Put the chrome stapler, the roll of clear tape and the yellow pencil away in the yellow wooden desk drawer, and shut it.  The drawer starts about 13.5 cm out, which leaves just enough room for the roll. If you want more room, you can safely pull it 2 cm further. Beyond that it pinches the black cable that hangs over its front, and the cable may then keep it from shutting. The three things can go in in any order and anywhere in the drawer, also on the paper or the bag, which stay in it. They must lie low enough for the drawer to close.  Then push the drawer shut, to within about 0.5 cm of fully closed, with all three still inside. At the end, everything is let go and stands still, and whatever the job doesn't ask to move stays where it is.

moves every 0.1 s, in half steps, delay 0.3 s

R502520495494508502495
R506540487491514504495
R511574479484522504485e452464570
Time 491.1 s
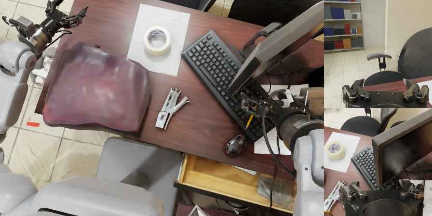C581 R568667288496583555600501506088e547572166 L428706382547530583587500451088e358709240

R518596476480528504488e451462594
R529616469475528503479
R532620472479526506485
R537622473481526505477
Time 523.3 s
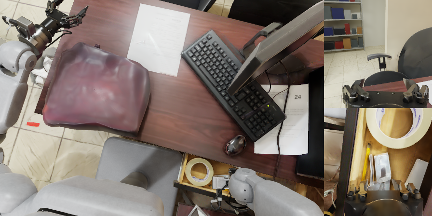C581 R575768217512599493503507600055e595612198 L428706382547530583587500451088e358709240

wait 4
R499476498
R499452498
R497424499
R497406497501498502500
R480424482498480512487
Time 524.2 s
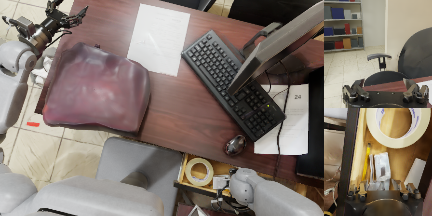C581 R575765217512599493503507600054e593608198 L428706382547530583587500451088e358709240

R463452465495464521487
R453478452489456528476
R450494449488452529483
R451500446483450528475
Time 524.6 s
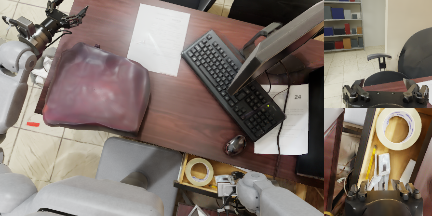C581 R572750215507600493491507599047e580590196 L428706382547530583587500451088e358709240

R448498445481448527483
R458510454477446524483
R461522455475446525491
R477538468476450522495
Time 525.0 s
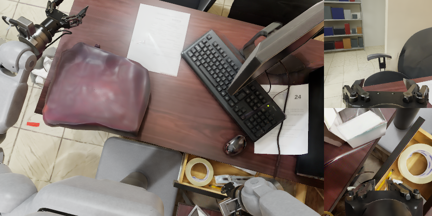C581 R561748205490598482454511588019e577587200 L428706382547530583587500451088e358709240

R489548478477454518500
R496540489485466510500
R498528494490480506500
R499512496494490502505
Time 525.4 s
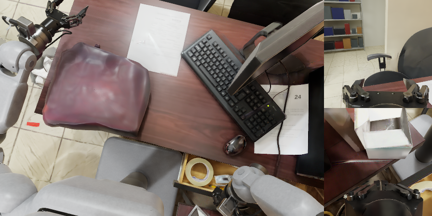C581 R554754197485590460422514561002e585598209 L428706382547530583587500451088e358709240

R502504499498496501505
hold
hold
hold
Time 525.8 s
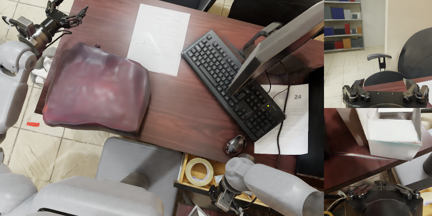C581 R553759196487587452414514549001e590608215 L428706382547530583587500451088e358709240

hold
R506500521509502496500
R512502541517504493500
R515500561527504492500
R523502586537504490500
R526502593539504489500
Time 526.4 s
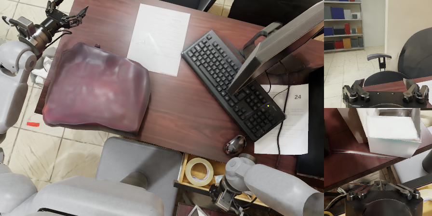C581 R554759198488589455415514550001e590607214 L428706382547530583587500451088e358709240

R524500587537504490500
R522498584537502490500
R522498584537502490500
R518500573531502492500
